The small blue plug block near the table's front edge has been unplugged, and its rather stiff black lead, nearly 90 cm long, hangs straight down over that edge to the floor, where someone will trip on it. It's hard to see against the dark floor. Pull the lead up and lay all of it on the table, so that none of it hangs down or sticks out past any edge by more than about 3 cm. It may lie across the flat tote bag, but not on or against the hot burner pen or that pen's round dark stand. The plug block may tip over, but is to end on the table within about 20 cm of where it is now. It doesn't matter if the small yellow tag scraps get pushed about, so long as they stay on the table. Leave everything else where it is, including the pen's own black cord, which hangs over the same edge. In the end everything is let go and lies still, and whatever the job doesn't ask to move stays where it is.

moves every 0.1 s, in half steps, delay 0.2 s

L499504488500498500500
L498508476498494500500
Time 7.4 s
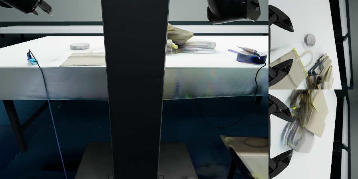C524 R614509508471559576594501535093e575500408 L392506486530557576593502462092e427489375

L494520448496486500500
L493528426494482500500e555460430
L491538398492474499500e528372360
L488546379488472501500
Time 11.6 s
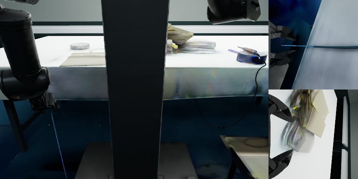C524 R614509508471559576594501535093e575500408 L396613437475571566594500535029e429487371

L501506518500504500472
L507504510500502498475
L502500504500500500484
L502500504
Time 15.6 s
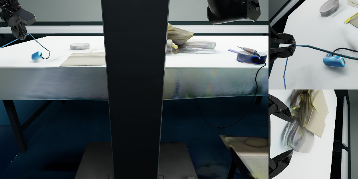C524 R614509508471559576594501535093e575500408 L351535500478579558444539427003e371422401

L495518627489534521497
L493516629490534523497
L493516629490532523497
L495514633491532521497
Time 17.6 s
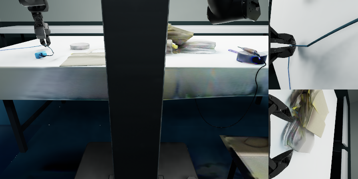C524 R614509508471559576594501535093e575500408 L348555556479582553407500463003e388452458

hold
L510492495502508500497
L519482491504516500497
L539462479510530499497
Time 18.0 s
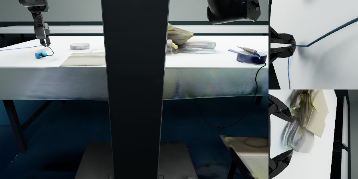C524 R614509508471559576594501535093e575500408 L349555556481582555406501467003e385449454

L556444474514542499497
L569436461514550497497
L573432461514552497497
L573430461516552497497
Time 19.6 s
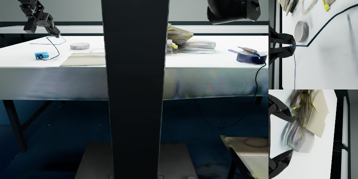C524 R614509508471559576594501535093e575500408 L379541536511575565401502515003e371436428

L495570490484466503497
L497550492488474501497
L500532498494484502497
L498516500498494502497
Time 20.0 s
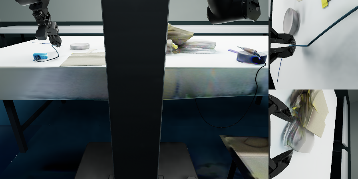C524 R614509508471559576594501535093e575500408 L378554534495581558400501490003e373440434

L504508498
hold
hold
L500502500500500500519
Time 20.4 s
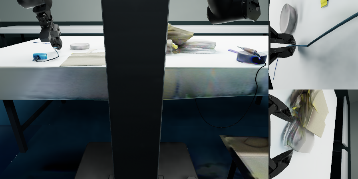C524 R614509508471559576594501535093e575500408 L378556534493582557401500487003e374441436

L500500500500500500519
L500500500500500500528
L500498500500500500518
L500484496500500500515
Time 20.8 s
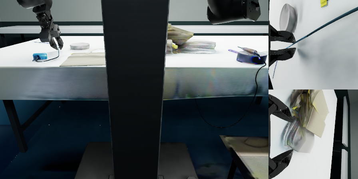C524 R614509508471559576594501535093e575500408 L378556534493582557401500487023e374441436

L501470492500500500508
L497438488500498500516
L497414482502498500513
L480402467502494500526
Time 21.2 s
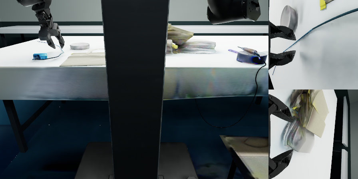C524 R614509508471559576594501535093e575500408 L378551531492583556401499487040e372438431

L464406448500490498521
L452408437500488498532
L445410434500488500523
L456430449502490500523
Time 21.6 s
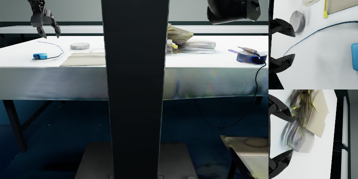C524 R614509508471559576594501535093e575500408 L372534521490583554402500482069e369430418

L470448468502492500513
L489474485500496500507
L496486500
L502494504
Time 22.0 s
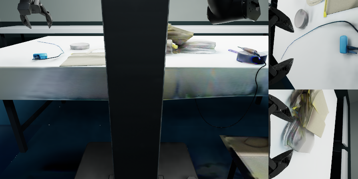C524 R614509508471559576594501535093e575500408 L366524512487584553403500476092e369425406

L500496504
L500496504
L500496502
L500496502
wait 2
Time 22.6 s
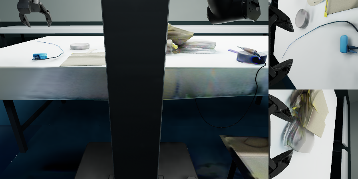C524 R614509508471559576594501535093e575500408 L366523513487583554403500477092e370425406

hold
hold
hold
hold
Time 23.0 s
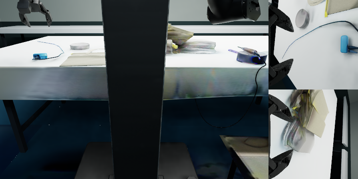C524 R614509508471559576594501535093e575500408 L366523513487583554403500476092e370425406

hold
hold
hold
hold
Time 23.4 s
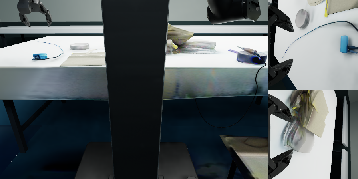C524 R614509508471559576594501535093e575500408 L366523513487583554403500476092e370425405

hold
hold
hold
hold
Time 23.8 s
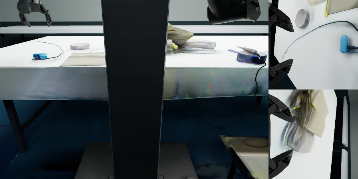C524 R614509508471559576594501535093e575500408 L366523513487583554403500476092e370425405

done
